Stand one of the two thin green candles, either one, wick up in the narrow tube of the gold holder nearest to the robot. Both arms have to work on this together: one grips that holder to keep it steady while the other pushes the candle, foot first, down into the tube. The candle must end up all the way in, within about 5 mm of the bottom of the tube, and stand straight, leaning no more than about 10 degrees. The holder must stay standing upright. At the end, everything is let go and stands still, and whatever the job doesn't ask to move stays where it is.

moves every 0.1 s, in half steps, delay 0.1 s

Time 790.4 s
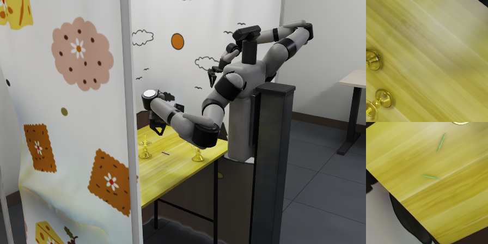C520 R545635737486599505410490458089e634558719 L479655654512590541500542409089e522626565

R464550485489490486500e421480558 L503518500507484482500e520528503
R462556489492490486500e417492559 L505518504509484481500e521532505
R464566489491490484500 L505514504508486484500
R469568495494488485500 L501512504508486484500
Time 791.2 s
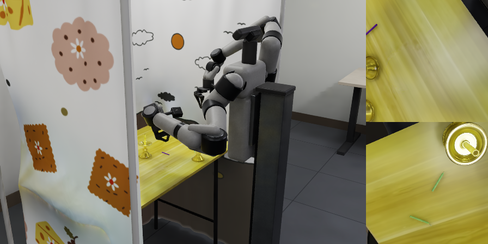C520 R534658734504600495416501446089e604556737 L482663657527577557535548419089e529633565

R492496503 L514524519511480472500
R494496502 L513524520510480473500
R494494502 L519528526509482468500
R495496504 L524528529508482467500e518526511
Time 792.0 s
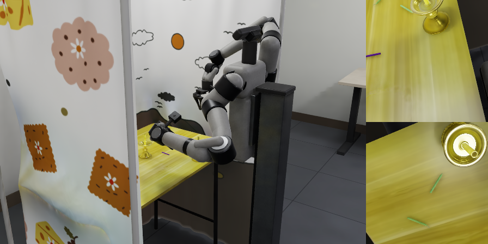C520 R533658734503600495416500446089e603557738 L492674671540551576577527442089e535642568

L529524546500486470500e492512509
L527520543498490477500e490510510
L518512534497492482500
L512510526496494488500
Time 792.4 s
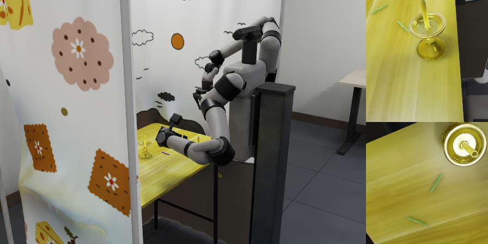C520 R533658734503600495416500446089e603557738 L498678678543544579584513447089e534643569

L511510522496494491500
L510508517495496494500
L508508514496498495500
L504506512496498495500
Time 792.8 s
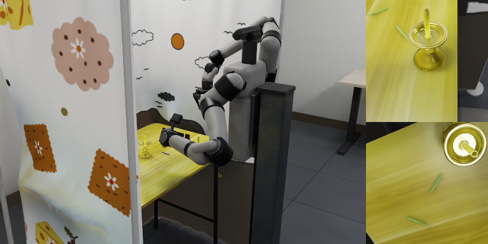C520 R533658734503600495416500446089e603557738 L500679682543542580587505451089e532644570

L504506509e476488498
L503506508497500500500e475484496
L505506506498500497500
L503504508
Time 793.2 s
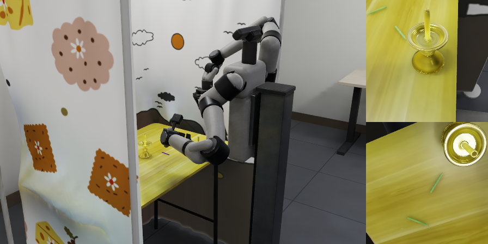C520 R533658734503600495416500446089e603557738 L502680684543542580587502452089e530643570

L502506506498498497500
L501504504
Le482486496
Le482486496
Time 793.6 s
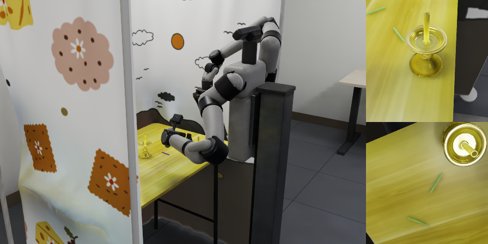C520 R533658734503600495416500446089e603557738 L502680686543542580588500453089e528643570

hold
hold
hold
hold
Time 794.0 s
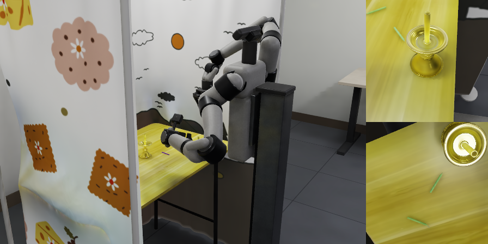C520 R533658734503600495416500446089e603557738 L502680685543542580588500452089e527642570

hold
hold
hold
R486524508500514497460 L511514524503502498460
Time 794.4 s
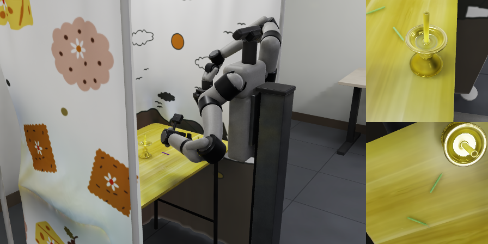C520 R533658734503600495416500446089e601558739 L502680685543542580588501452089e526642571

R471550514501526494460 L521526549506502495460
R476552505498522494460 L509522543504500499463
R480548503498522494472 L503516548508498501483e483524535
R474548515499528496487 L513524558509500498500e489534543
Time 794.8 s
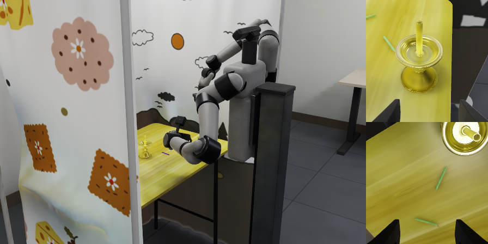C520 R528666738505600497408503462028e595561742 L507685695546537581587499451036e523645576

R477542512499524496500 L511520549506500498500
R482542509499524496500 L505516551507500500500
R477542517500528497500 L514522556509502498500
R482536516500524497500 L520522547508502497500
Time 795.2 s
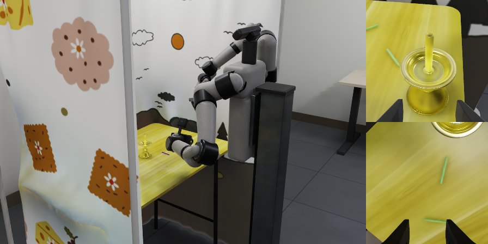C520 R523675744506600498402506482025e589566745 L511691705547532582587499450036e523652584

R485536516499524496500 L522522546508502497500
R479538523500528497500 L522528553508502497500
R486534518500524497500 L525524547506502495500
R487536517499526498500 L511508524
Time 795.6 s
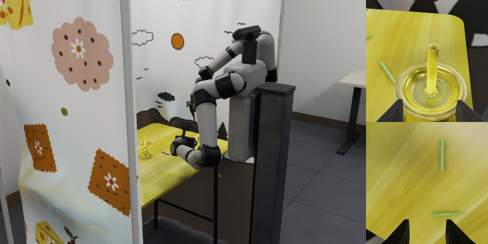C520 R520682750508600499400508502025e583572747 L517696715549526583586499450036e526658592

R480540527500534500500 L500498507
R480544537502540499500 L497500500
R484546532500538497500
R485542531500538497500
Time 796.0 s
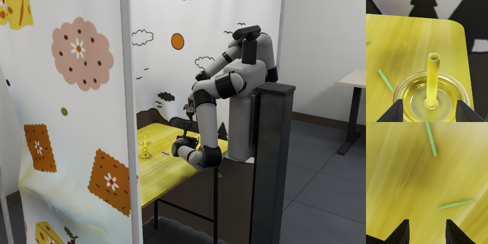C520 R517689758508600500404507526025e579578749 L517696716549526583586499450036e527659594

R487540530502538499500
R487538530500538500500
R487538527500538500500
R490536527500538500500
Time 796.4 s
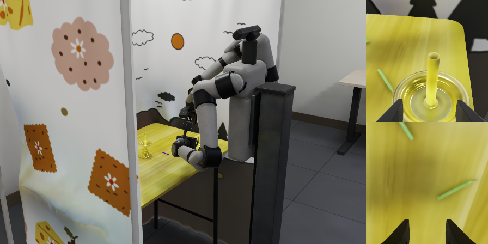C520 R514695767508600501415506553025e575586750 L517696715549526583586499449036e527659594

R489538523500538500500
R491536522500538500500
R490536517498538501500
R491536514500538503500
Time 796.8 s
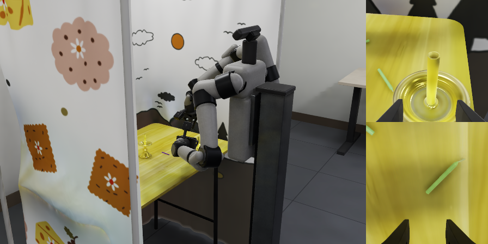C520 R512701775507600501433504574025e571593750 L517696715549526583586499449036e527659594

R492536513500540503500
R493536508498538501500
R492534506498536501500
R494524495498522501500
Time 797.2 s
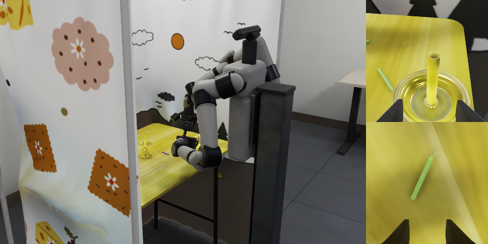C520 R511707780506600502458500591025e567601749 L517696715549526583586499449036e527659594

R493522490498520501500
R494522495497524502500
R492522493497524502500
R498518491497514500500
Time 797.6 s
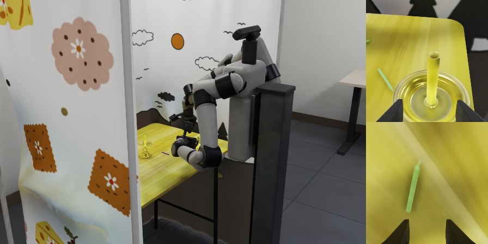C520 R511710781505600502471499596025e565604748 L517696715549526583586499449036e527659594

R494516489497510500500
R492514489497514502500
R493514488497516502500
R496516488498514501500
